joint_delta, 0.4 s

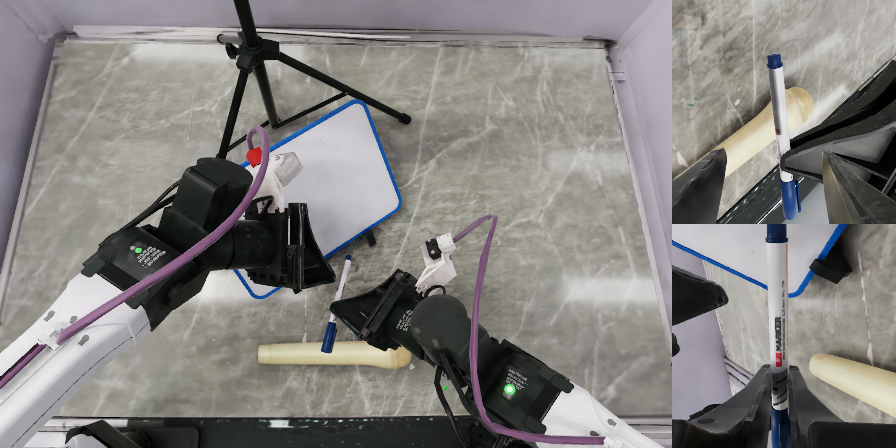R joints 50 70 32 4 1 79, 208 -10 130, 57 63 -54, -19 -53 -82, 9. L joints -32 87 64 -29 30 -35, 254 31 162, 19 -71 -68, -22 -70 68, 56. Camera 141 8 738, 29 -1 -96, 0 -100 1

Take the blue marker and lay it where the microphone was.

R511505522524526509491 L486536508566485447499
